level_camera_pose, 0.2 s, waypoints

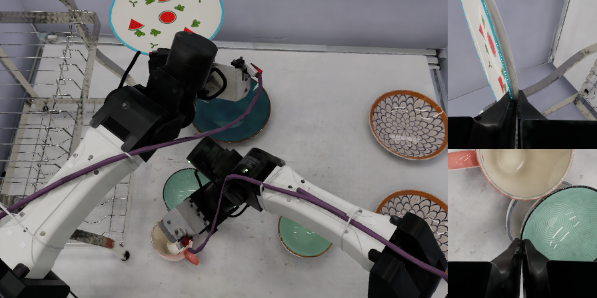R -30 794 240, -48 87 -14, -62 -23 75, 2. L -94 547 445, 2 47 88, 2 88 -47, 4. Camera 908, 1 90 43, 100 -1 0
R493698310452587486438477575002 L477637361502547588502588453004

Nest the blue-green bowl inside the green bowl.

R495691309452587487439478576000 L477637361502547588502588453000
